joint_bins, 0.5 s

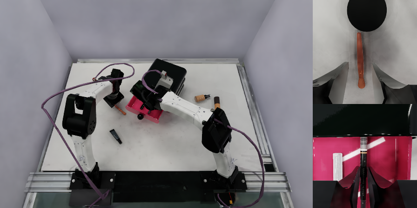R joints 52 118 106 -57 41 75, 355 14 158, 69 -18 -70, -43 -88 -20, 10. L joints -13 117 84 -45 -20 -58, 410 245 43, 28 30 -91, 74 -67 1, 39. Camera -147 7 965, 51 0 -86, 0 -100 0

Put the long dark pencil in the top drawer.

128 127 127 129 128 128 0 128 132 124 136 128 127 115
